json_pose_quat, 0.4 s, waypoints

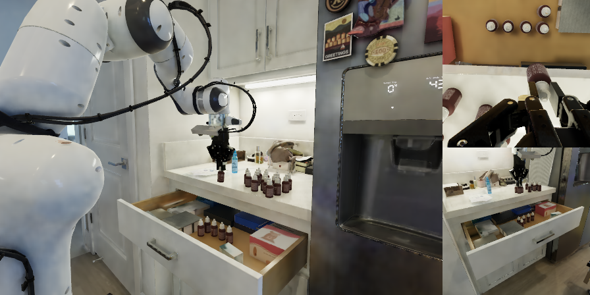R 690 -30 85, 7 -1 -100, 35 93 1, 19. Camera -183 -369 278, 93 36 -12, 36 -93 0
{"arm": {"position": [0.690, -0.030, 0.085], "rotation": [0.035, 0.180, 0.983, 0.001], "gripper": 0.019}}

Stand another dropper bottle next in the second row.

{"arm": {"position": [0.611, -0.002, -0.033], "rotation": [0.047, 0.192, 0.980, -0.009], "gripper": 0.000}}
